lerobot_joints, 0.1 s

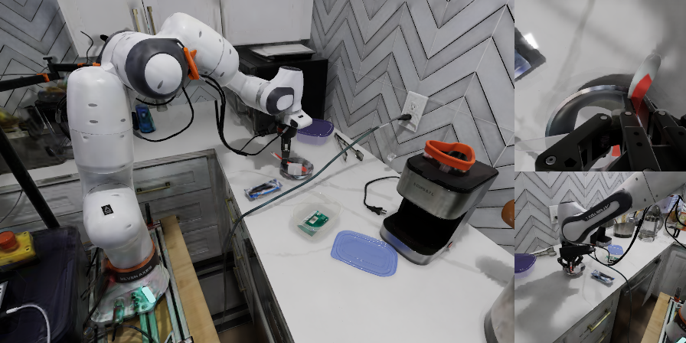R joints 4 12 11 -113 -1 126 46, 582 150 44, -1 3 -100, 52 85 2, 13. Camera 116 -560 583, 36 74 -58, 89 -45 -2
{"j1.pos": 3.9, "j2.pos": 12.0, "j3.pos": 10.5, "j4.pos": -112.6, "j5.pos": -1.3, "j6.pos": 125.9, "j7.pos": 45.6, "grip.pos": 14}

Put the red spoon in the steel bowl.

{"j1.pos": 4.2, "j2.pos": 12.1, "j3.pos": 10.1, "j4.pos": -111.6, "j5.pos": -3.1, "j6.pos": 125.2, "j7.pos": 47.9, "grip.pos": 0}
